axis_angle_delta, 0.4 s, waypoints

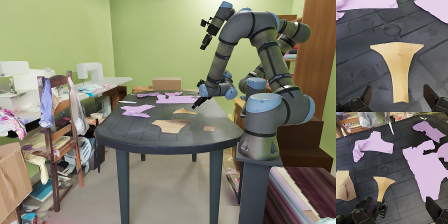R 370 -355 426, 48 2 -88, 3 -100 -1, 88. L 382 -246 42, 65 -13 -75, -18 -98 1, 88. Camera 71 1158 387, 33 -91 -26, -94 -34 0

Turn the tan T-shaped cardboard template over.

left position: 0.0 -1.0 -0.6; rotation: -0.25 -0.72 -0.65 0.8
